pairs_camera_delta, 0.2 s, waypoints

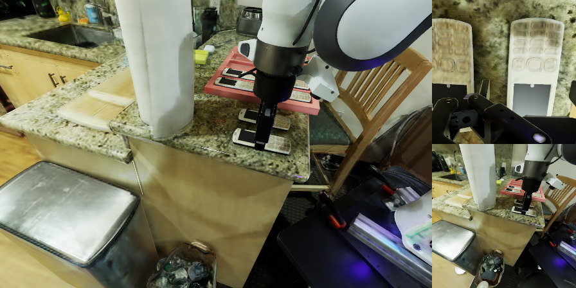R 106 -16 504, -5 74 67, -27 64 -72, 88. Camera 335, 6 -75 -66

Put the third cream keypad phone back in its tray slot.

position x=+1 y=+3 z=-3 rotation rx=-0.4 ry=+0.4 rz=+0.7
